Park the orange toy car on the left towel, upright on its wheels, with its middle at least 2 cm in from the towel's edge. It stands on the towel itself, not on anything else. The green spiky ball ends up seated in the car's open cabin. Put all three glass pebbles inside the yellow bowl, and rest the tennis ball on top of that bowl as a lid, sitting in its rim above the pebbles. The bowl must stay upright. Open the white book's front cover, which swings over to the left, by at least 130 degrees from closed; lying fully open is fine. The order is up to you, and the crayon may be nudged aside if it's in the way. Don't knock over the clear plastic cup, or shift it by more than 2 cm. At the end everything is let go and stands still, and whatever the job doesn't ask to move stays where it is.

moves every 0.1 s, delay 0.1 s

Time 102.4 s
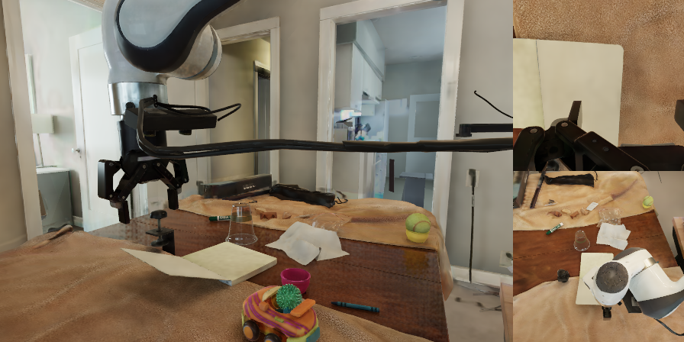C507 R453538374504600504436505423088e564438347

hold
hold
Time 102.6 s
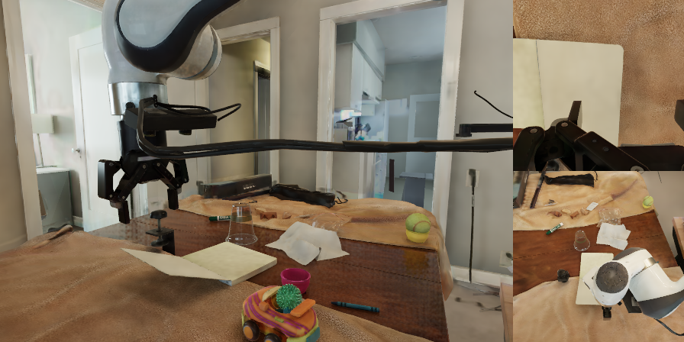C507 R453538374504600504436505423088e564438347

done
